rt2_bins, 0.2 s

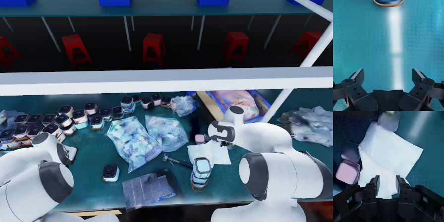R 478 -375 161, 2 0 -100, -91 -42 -1, 30. L 367 543 142, 3 0 -100, -100 6 -3, 85. Camera -61 11 1114, 65 -4 -76, -5 -100 1

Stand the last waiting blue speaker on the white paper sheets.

0 130 132 128 128 129 130 164 128 133 128 128 127 128 1
